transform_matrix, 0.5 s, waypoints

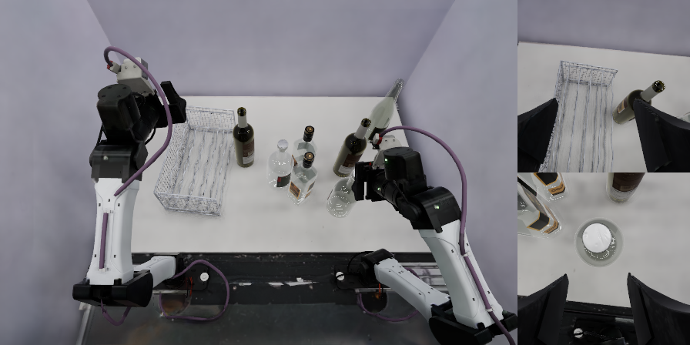R 200 -255 260, 71 9 -70, 12 -99 0, 62. L 351 274 423, 97 -11 -23, -7 -98 20, 84. Camera -158 46 961, 49 -1 -87, -1 -100 0
right matrix: 0.690 0.125 0.713 0.200 0.088 -0.992 0.088 -0.255 0.719 0.002 -0.696 0.260; gripper: 0.062
left matrix: 0.247 -0.067 0.967 0.351 0.180 -0.977 -0.114 0.274 0.952 0.202 -0.229 0.423; gripper: 0.084

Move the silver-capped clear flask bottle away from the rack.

right matrix: 0.687 0.133 0.714 0.257 0.092 -0.991 0.096 -0.246 0.721 0.000 -0.693 0.193
